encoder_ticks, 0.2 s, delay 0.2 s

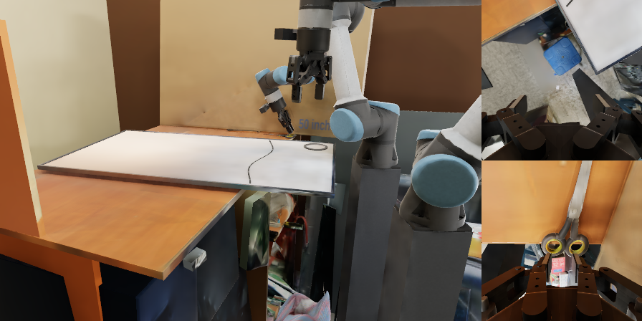R joints -236 -68 110 -114 -112 -38, 298 -599 44, -47 4 -88, -23 -97 8, 27. L joints -204 -117 116 -90 -89 19, 333 230 307, 3 0 -100, -68 -73 -2, 85. Camera 453 1097 430, 5 -95 -31, -100 -5 0
-640,1279,3302,750,774,1615,27,-276,715,3367,1023,1033,2259,85

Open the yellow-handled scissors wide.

-640,1281,3297,750,773,1617,27,-276,715,3367,1023,1033,2259,85
